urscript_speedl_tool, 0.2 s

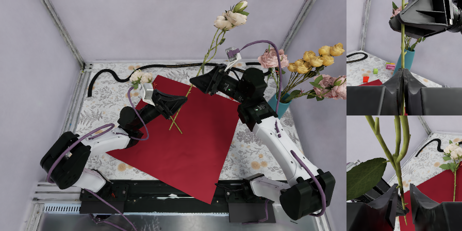R 62 564 466, -80 -2 61, 48 58 65, 16. L 18 627 428, 83 -40 40, 30 -28 -91, 3. Camera 950, -2 87 50, 100 3 0

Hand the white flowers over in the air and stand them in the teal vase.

speedl(in_tool([0.000, 0.000, 0.000, 0.01, -0.01, -0.01]), a=5) # right
rq_move(255) # right
speedl(in_tool([0.002, 0.000, -0.002, -0.01, -0.01, 0.01]), a=5) # left
rq_move(255) # left
